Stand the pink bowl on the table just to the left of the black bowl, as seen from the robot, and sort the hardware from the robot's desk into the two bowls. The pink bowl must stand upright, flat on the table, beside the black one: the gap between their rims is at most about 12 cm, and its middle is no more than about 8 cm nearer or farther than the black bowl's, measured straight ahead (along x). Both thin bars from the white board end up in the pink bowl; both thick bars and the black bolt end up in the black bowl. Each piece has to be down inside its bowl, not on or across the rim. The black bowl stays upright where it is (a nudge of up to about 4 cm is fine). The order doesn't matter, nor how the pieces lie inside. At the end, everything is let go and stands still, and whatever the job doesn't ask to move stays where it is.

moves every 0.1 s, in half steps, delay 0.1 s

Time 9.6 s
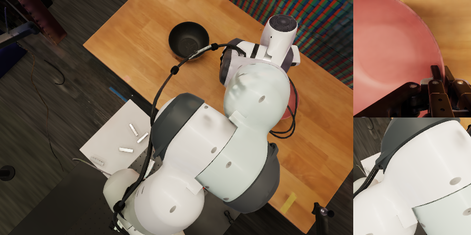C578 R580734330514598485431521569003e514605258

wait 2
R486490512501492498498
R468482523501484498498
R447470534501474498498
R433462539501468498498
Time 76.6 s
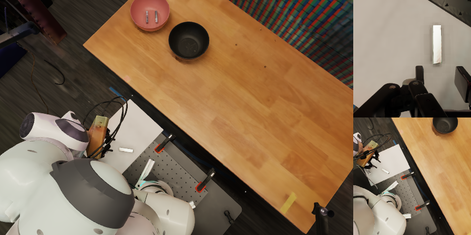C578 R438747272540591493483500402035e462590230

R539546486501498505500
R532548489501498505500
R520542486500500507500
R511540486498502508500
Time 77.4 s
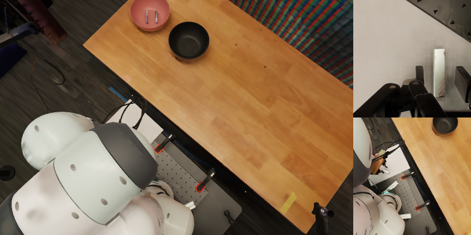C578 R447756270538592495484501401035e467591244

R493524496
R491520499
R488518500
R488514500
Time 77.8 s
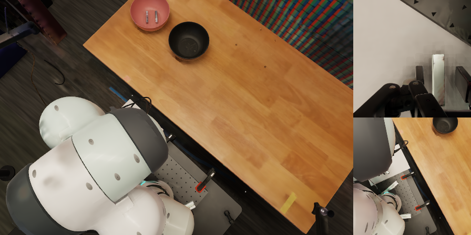C578 R448759269537593493483500401035e470593252

R487510502
R487506502
R488504505
R490504506
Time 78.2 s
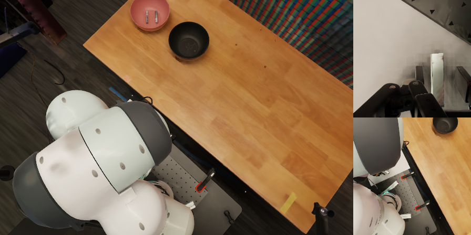C578 R448760268537593493483499401035e471594254

R491502504
R492502502
R495502501
hold
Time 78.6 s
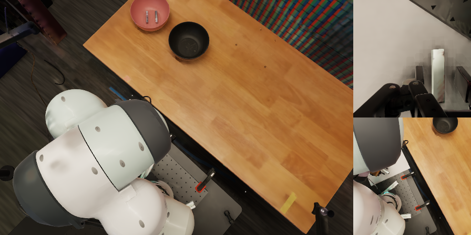C578 R447760269537593495484501401035e471595255

hold
hold
hold
hold
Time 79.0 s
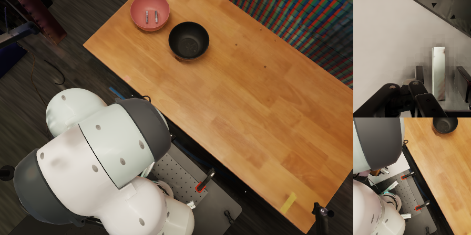C578 R447760269536593495484501401035e471595255

hold
R503498499498500499466
R503498499498500499466
R503498499498500499469
R503498499498500499479
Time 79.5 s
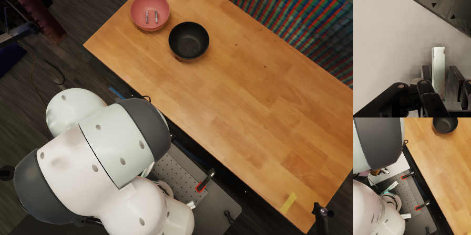C578 R447760269536593495484501401012e471595255

R502498501498500499488
R502498501500500500489
R500500500500500500489
hold
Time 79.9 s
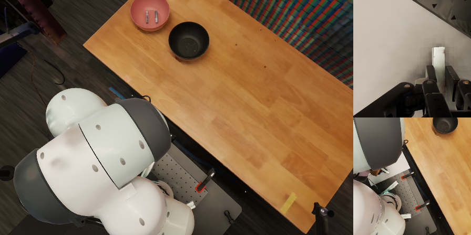C578 R447760269537593495484501401012e471595255

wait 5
R499488502
R496476502
R492452509
R493432519
R489412538509496496490
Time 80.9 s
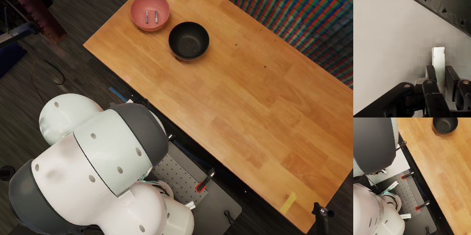C578 R442756267534593488481494402012e468593246

R486396555513492494490e431478267
R496416554516492493490e452490314
R500440544517492494490
R506466529513494494490
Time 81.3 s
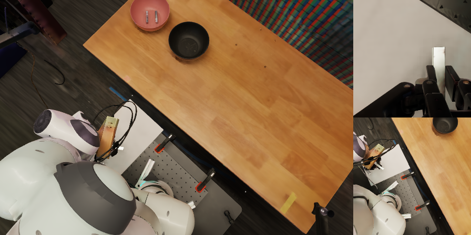C578 R439747271535593489482496402012e461590227

R511484516506496497490
R510492506
R509494505
R509494505
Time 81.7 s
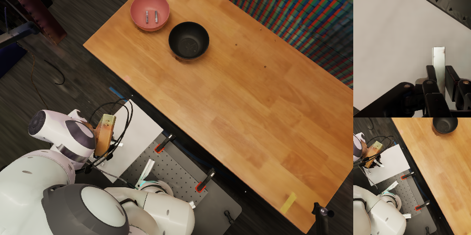C578 R439744274536593493484499401012e460590221

R508496502
R504498500
hold
hold
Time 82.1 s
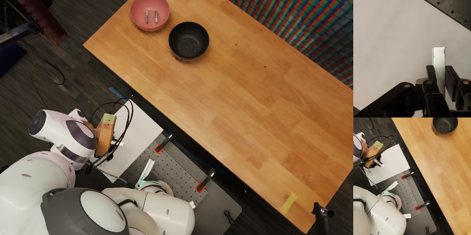C578 R440743274537593494484500401012e460590219

hold
hold
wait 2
R511496516503510502490
R524492535505520503490
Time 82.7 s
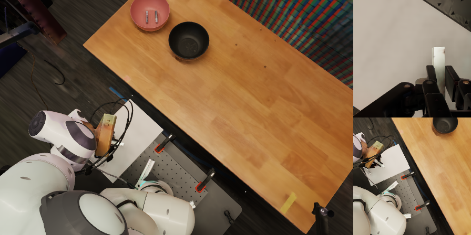C578 R441743274537593494484500401012e460590218

R539486556510530503490
R551484572511536504490
R554482581513542505490
R552482584513542505490
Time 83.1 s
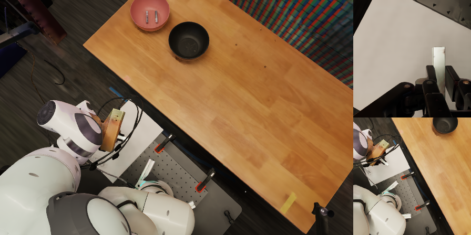C578 R447741281535593493471503404012e460590219

R549482589515542506490
R548482591515542506490
R550482592514542504490
R550482592514542504490
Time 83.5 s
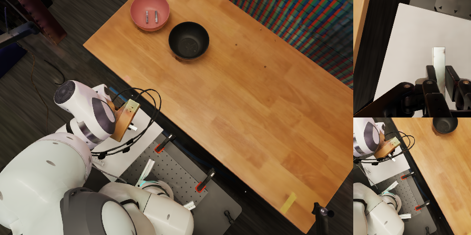C578 R455738292530595491451508413012e461590221

R550484592511542504490
R548488591509544505490
R549490589508544507490
R549492589506544506490
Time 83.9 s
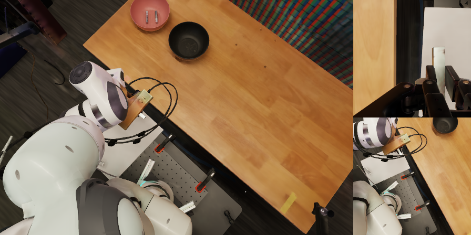C578 R465734306527596492432513428012e463589227

R549494589505546508490
R551494591503546506490
R551496591502546508490
R554496590500546507490
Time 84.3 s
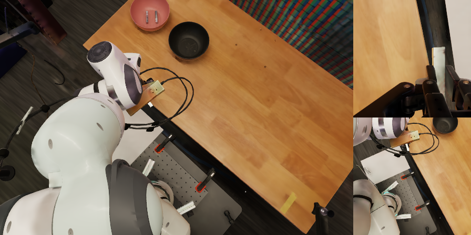C578 R472731316523597491419514443012e468589234

R554500590500546507490
R556500591500546507490
R556502594499546509490
R556504594499548509490
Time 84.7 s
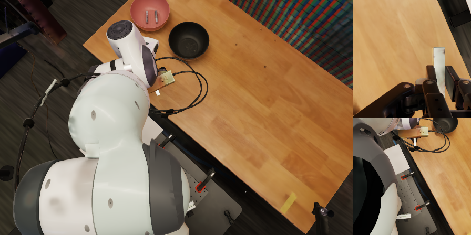C578 R480729327517598489408512462012e477590243

R558506595498548508490
R561508594497548510490
R562510595495548509490
R565512594495548509490
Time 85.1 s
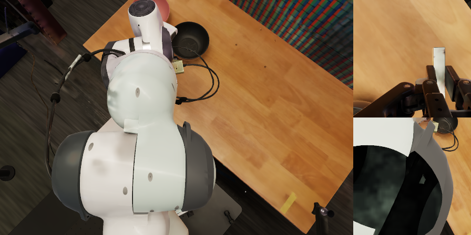C578 R488728339510599486402508484012e486593251

R565514594493548508490
R567516595493548508490
R567518595491548507490
R567518595490548508490
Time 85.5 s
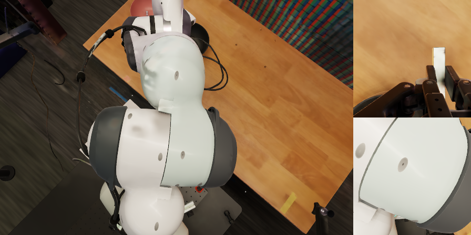C578 R498726353501599483401503510012e496600261

R564520596489548507490
R562520595489550507490
R560530596489548507490
R559538593488548509490
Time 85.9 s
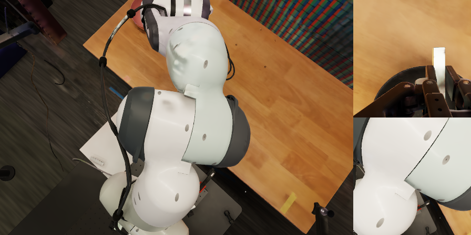C578 R506726363496598481404501528012e503607268

R554560585486544508490
R551578579487540506490
R541594561490530506490
R529598545491522504490
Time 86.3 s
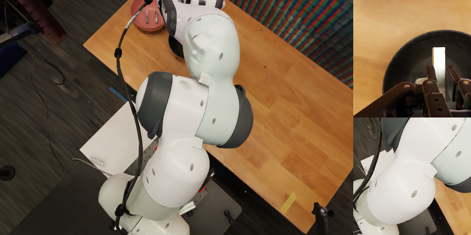C578 R513732375489597479412500547012e508618278

R524590530492516502490
R521572519493512500490
R521560515496510500490
R522552510497508498490
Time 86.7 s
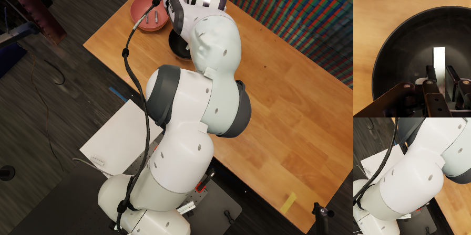C578 R513742378485596477413499550012e510626284

R523548509497508498490
R522546506498508496490
R522546506498508496490
R522548506498506496490
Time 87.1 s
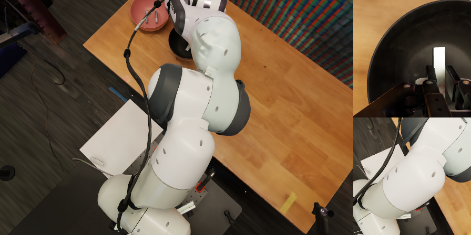C578 R513744378484596477414498550012e511629285

R523546509499506495490
R523544509499506495490
R523542509499506495490
R523538509500506496490
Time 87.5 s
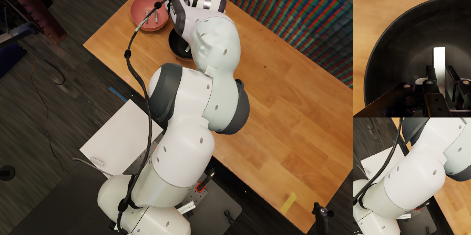C578 R513747378484596476414498551012e511630286

R524534507500506496490
R525532508500506496490
R524530507501506494490
R524530507500506496514
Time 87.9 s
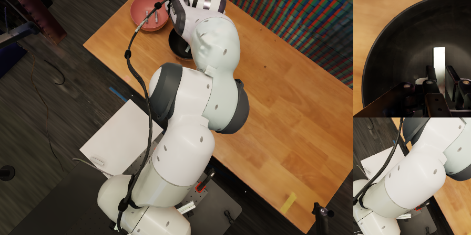C578 R513747379484596476414498551012e511631287

R520528505500506496510
R514520504499504497510
R508510502
R503502502
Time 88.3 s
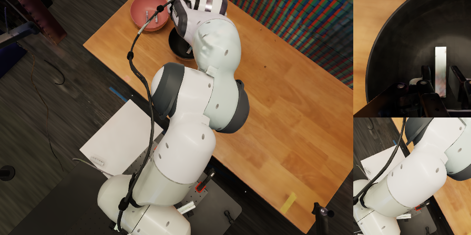C578 R516751379485596476415500553022e512633288

R500496500
R498494499
R497496498
R498496496
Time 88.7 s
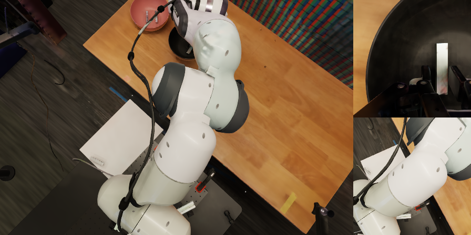C578 R516751380485596477415500553022e512634288

R498496496
R498496496
R498496496
R499498495
R500498496
R500498496
R500498496
R500498496
R500498496
R500498496
R500498496
R500498496
R500498496
R500498496
R500498496
R500498496
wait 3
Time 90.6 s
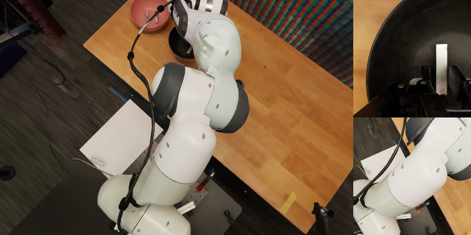C578 R516751379486596476415500553022e512634288

hold
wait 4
R497486501
R498470499
R493442496
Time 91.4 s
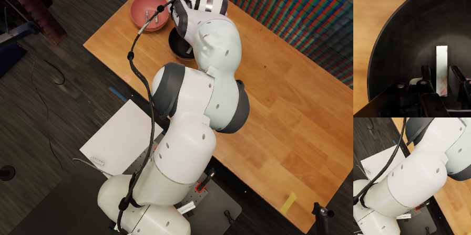C578 R516750379486596476415500553022e512633287

R492420490
R480410479500496500512
R471408467500492500512
R453426449502486501509
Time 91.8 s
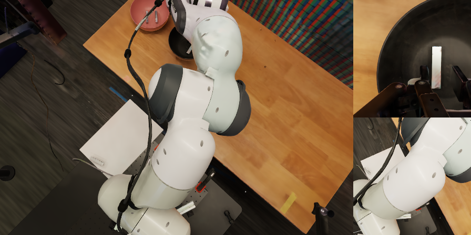C578 R516740379487596477414501551029e511627284

R443442436503480502500
R435466425504476500500
R433482421506472501500
R433492421509472501500
